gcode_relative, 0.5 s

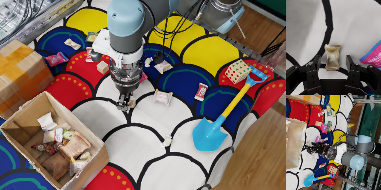R 492 70 17, 0 0 -100, -92 -38 0, 55. Camera 784 327 744, -41 -28 -87, -62 79 4

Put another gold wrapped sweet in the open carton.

G91 G1 X0.5 Y-0.2 Z1.7 A0.0 B-0.2 C0.0 S30.1
